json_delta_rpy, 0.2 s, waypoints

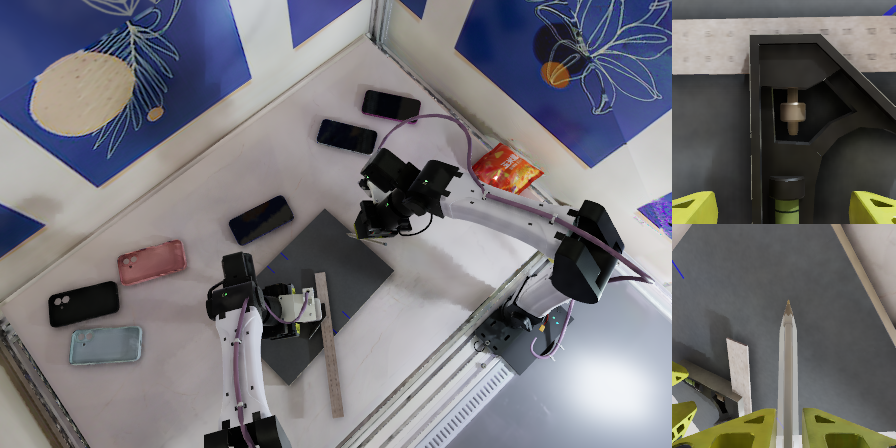R 341 -151 119, 17 47 -87, -45 -75 -49, 7. L 325 65 48, -23 -34 -91, -83 56 0, 50. Camera 195 58 999, 22 -20 -96, -66 -75 0

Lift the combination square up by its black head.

{"right": {"position": {"x": 0.0, "y": 0.8, "z": -0.4}, "rotation": {"roll": -0.1, "pitch": -0.1, "yaw": -0.1}, "grip": 0.00}, "left": {"position": {"x": 0.0, "y": 0.0, "z": -12.0}, "rotation": {"roll": 0.4, "pitch": -0.3, "yaw": 0.1}}}
